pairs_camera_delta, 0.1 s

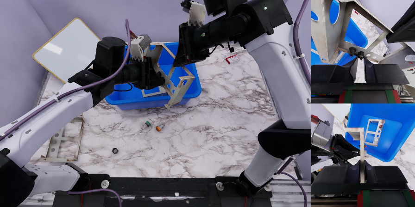R 70 -130 519, -56 1 83, 81 -20 55, 11. L 7 -81 586, 79 -20 57, 61 28 -74, 20. Camera 715, 1 -47 -89

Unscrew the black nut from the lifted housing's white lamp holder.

R: position x=-1 y=+2 z=+0 rotation rx=-0.6 ry=-0.1 rz=-0.1 grip=-11 | L: position x=-2 y=+0 z=-1 rotation rx=-23.5 ry=+6.9 rz=-15.5 grip=-20
